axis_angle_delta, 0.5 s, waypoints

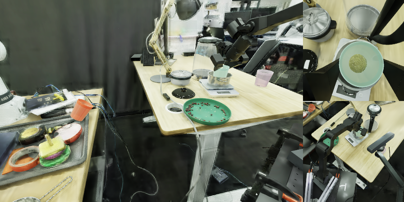R 508 41 114, 57 4 -82, 9 -100 1, 70. Camera -156 554 337, 86 -18 -48, -21 -98 -2

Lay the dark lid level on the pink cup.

position: 0.0 0.0 -0.9; rotation: 0.07 -0.93 -0.37 0.4; gripper: 8.6
